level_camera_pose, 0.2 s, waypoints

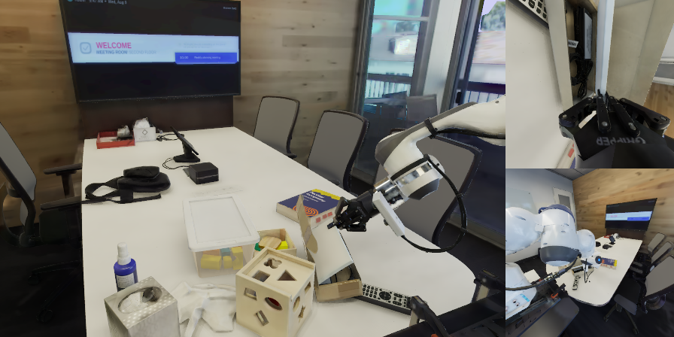R 248 505 901, -78 62 6, -62 -78 4, 8. Camera 623, 0 33 94, 100 -1 0
R562626475422562506438422504008

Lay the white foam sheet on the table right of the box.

R563624476422562506438422505000
